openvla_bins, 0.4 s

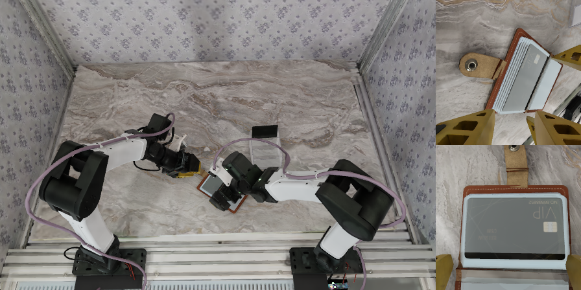R 19 130 1010, -46 14 88, 57 -71 41, 91. L -73 84 1002, 70 42 58, 70 -30 -64, 29. Camera 970, -1 -50 -87

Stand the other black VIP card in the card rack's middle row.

128 128 128 128 128 128 250 128 128 128 128 128 128 77
